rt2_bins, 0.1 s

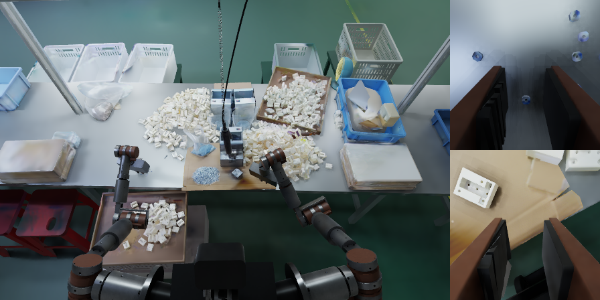R 528 -209 74, 22 -13 -97, -52 -85 -1, 21. L 634 470 15, 19 -5 -98, -25 -97 0, 21. Camera -118 -21 1311, 56 1 -83, -1 -100 -2

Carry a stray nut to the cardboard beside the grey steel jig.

0 128 128 128 128 128 128 187 129 128 128 128 128 125 187
